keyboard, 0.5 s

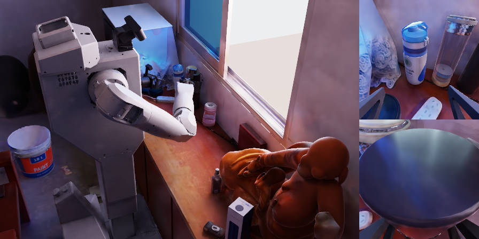R 91 1141 2024, 31 48 82, 94 -1 -35, 64. L -124 1139 2109, 80 18 57, 59 -6 -81, 89. Camera 1293, 0 56 83, 100 0 0

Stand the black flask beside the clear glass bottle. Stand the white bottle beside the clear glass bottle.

R> d1 x7 L> r1
